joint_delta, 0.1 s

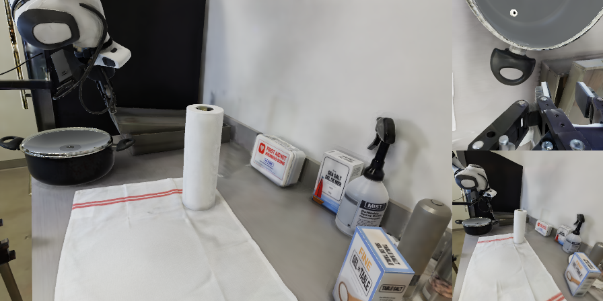R joints 30 10 3 -135 35 165 1, 501 331 222, 23 36 -91, -4 93 36, 34. Camera 337 -531 448, 54 75 -39, 83 -55 9

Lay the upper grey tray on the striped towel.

R555572443573378514620501
